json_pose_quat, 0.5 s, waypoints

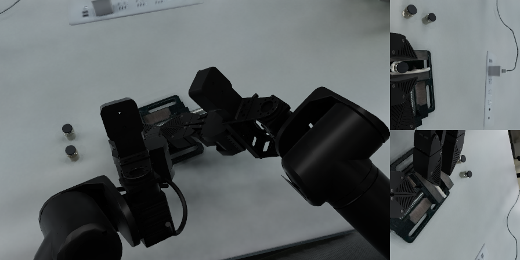R 542 -15 45, 42 61 -67, 83 -56 1, 0. L 537 48 70, 72 7 -69, 10 -100 0, 28. Camera 155 24 780, 46 -10 -88, -22 -98 0
{"right": {"position": [0.542, -0.015, 0.045], "rotation": [0.189, -0.806, -0.429, -0.361], "gripper": 0.000}, "left": {"position": [0.537, 0.048, 0.070], "rotation": [0.021, -0.919, -0.044, -0.392], "gripper": 0.028}}

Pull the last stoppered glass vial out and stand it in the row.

{"right": {"position": [0.541, -0.016, 0.041], "rotation": [0.188, -0.808, -0.428, -0.357]}, "left": {"position": [0.536, 0.049, 0.067], "rotation": [0.022, -0.919, -0.045, -0.390], "gripper": 0.000}}
